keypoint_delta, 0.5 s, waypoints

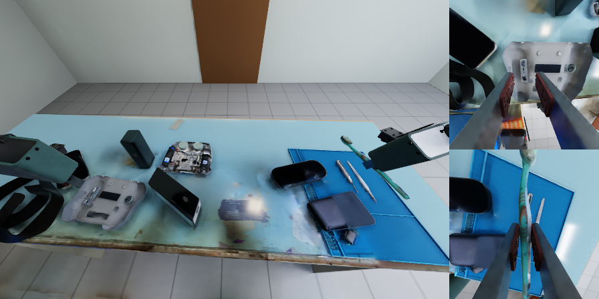R 350 304 212, -2 95 30, 96 -6 28, 12. L -355 305 170, 2 99 13, 99 0 -16, 24. Base. Camera 403, -1 76 65, 100 2 0

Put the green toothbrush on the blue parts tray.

R567543496515497512494500496 L500500500496500501505500500 B500500498
